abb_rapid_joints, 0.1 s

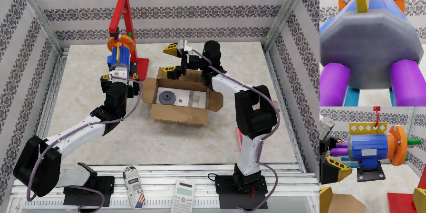R joints 18 113 76 39 -65 0, 426 -5 271, 12 99 1, 99 -12 5, 85. L joints -31 75 41 17 -35 -5, 379 170 227, 97 5 -23, 3 -100 -8, 92. Camera -169 3 956, 49 2 -87, 0 -100 -2
T_ROB_R: MoveAbsJ [17.8,112.6,76.1,38.8,-65.0,-0.2], vmax, fine, tool0;
T_ROB_R: g_MoveTo 84.6;
T_ROB_L: MoveAbsJ [-30.6,75.0,40.8,17.4,-35.0,-5.2], vmax, fine, tool0;
T_ROB_L: g_MoveTo 91.8;

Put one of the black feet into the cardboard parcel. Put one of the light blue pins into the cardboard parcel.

T_ROB_R: g_MoveTo 85.0;
T_ROB_L: MoveAbsJ [-33.0,70.4,39.8,19.5,-37.2,-6.1], vmax, fine, tool0;
T_ROB_L: g_MoveTo 93.0;
